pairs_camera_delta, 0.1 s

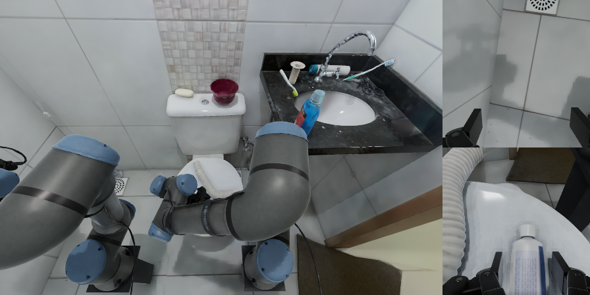R -43 305 860, 66 53 54, -12 78 -62, 52. L -797 212 726, -16 53 83, 97 -7 23, 88. Camera 1300, 2 -62 -78

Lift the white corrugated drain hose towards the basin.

R: position x=-1 y=-3 z=-3 rotation rx=+0.0 ry=+0.0 rz=+0.0 grip=+1 | L: position x=+2 y=-4 z=+3 rotation rx=-0.6 ry=+0.0 rz=+1.0
